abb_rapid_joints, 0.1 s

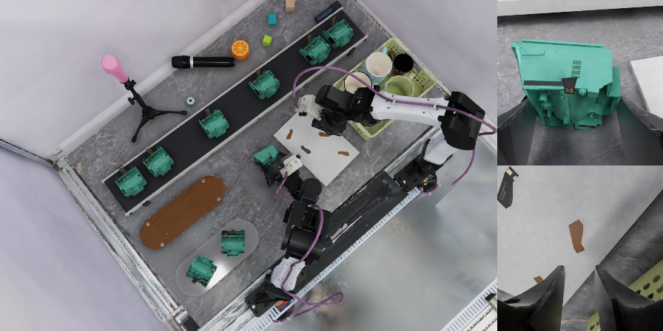R joints 29 96 62 -38 -5 -7, 281 -132 66, 23 25 -94, 61 -79 -6, 26. L joints -56 116 28 73 -53 -10, 315 69 45, 99 -4 -16, -5 -100 -4, 64. Camera 138 300 1402, 15 -12 -98, -62 -78 0
T_ROB_R: MoveAbsJ [29.0,96.0,62.5,-37.9,-5.4,-7.2], vmax, fine, tool0;
T_ROB_R: g_MoveTo 26.4;
T_ROB_L: MoveAbsJ [-56.4,116.4,28.1,73.3,-52.9,-9.5], vmax, fine, tool0;
T_ROB_L: g_MoveTo 64.4;

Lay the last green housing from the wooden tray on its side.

T_ROB_R: MoveAbsJ [30.3,95.8,61.3,-34.4,-5.3,-11.9], vmax, fine, tool0;
T_ROB_R: g_MoveTo 26.1;
T_ROB_L: MoveAbsJ [-56.7,117.1,29.3,73.5,-53.6,-10.6], vmax, fine, tool0;
T_ROB_L: g_MoveTo 45.0;
